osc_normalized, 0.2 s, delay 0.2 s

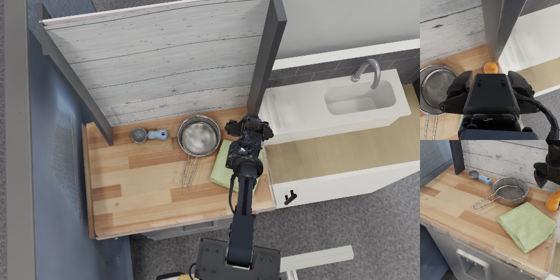R 351 -123 73, 46 -16 -88, -32 -95 0, 56. Camera 83 7 884, 30 -5 -95, -17 -99 0

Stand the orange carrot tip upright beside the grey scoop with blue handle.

[0.023, -0.012, -0.054, -0.007, 0.000, -0.001, -0.42]
